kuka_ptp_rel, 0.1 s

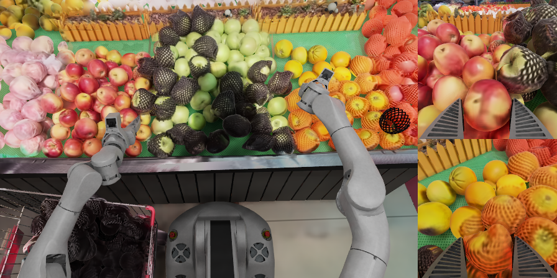R joints 6 -32 -93 -44 131 -25 -52, 845 -383 32, 63 -32 -71, -55 -83 -11, 82. L joints 55 63 18 -110 -96 47 46, 708 364 43, 84 7 -55, 8 -100 0, 81. Camera 74 31 1016, 49 2 -87, 0 -100 -2

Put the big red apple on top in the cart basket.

R: PTP_REL {A1 0.50, A2 0.00, A3 0.05, A4 0.03, A5 0.23, A6 -0.41, A7 -0.33}
R: GRIP(72.5)
L: PTP_REL {A1 -0.53, A2 0.55, A3 -1.08, A4 -0.82, A5 -2.43, A6 1.11, A7 1.93}
L: GRIP(71.3)
